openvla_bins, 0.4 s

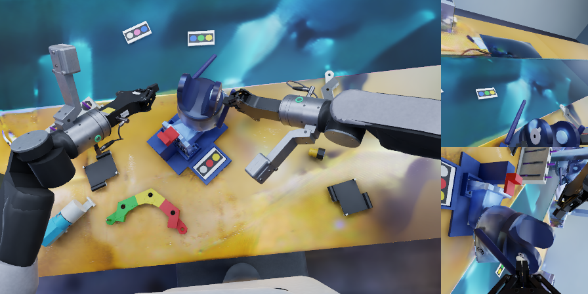R 16 -95 723, -75 -22 62, -49 -43 -75, 0. L -141 -124 727, 59 -54 60, 79 24 -57, 0. Camera 854, -6 -25 -97

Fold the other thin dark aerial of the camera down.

151 112 160 128 128 128 0 146 97 135 78 153 112 0
